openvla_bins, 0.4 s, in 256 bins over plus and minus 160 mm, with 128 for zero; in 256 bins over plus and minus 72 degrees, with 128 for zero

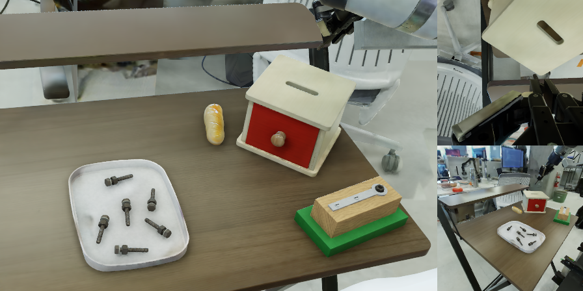R 178 -173 1010, -27 30 91, -95 7 -30, 12. Camera 690, 15 -76 -63

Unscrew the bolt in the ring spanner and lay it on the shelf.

111 106 155 142 127 132 1
